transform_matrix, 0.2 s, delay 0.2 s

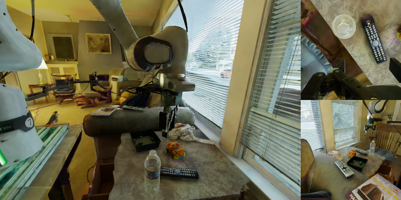R 535 -90 276, 0 1 -100, 66 75 0, 74. Camera 362 -472 520, 24 93 -28, 97 -25 2
matrix: -0.752 0.659 -0.001 0.535 0.659 0.752 0.006 -0.090 0.005 0.004 -1.000 0.276; gripper: 0.074

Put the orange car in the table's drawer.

matrix: -0.629 0.775 -0.050 0.567 0.765 0.630 0.139 -0.092 0.139 0.049 -0.989 0.258
